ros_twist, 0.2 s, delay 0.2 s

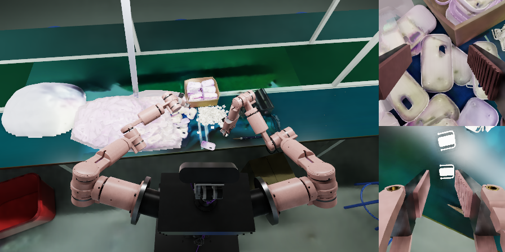R 433 -178 42, 1 1 -100, 61 -79 0, 29. L 637 94 64, 45 -22 -87, -42 -91 1, 61. Camera -166 50 1214, 48 0 -88, 0 -100 0

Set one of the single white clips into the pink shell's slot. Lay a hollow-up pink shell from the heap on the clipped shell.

right_twist: {linear: {x: 0.006, y: -0.020, z: -0.020}, angular: {x: -0.01, y: 0.04, z: 0.09}}
right_gripper: {position: 0.028}
left_twist: {linear: {x: -0.006, y: 0.006, z: -0.039}, angular: {x: 0.04, y: 0.09, z: 0.07}}
left_gripper: {position: 0.061}
